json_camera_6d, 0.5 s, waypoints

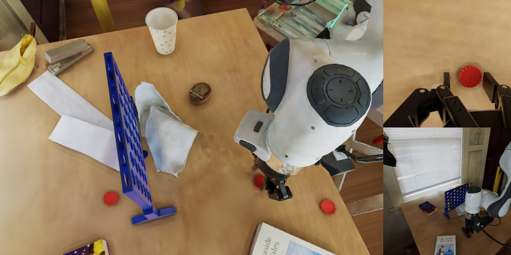R 161 114 574, 1 44 90, 26 86 -43, 47. Camera 587, -1 -44 -90
{"arm": {"position": [0.161, 0.114, 0.574], "rotation": [0.966, -0.238, 0.104, 0.259, 0.865, -0.430], "gripper": 0.047}}

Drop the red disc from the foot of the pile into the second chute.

{"arm": {"position": [0.159, 0.125, 0.578], "rotation": [0.972, -0.216, 0.096, 0.236, 0.871, -0.430], "gripper": 0.047}}
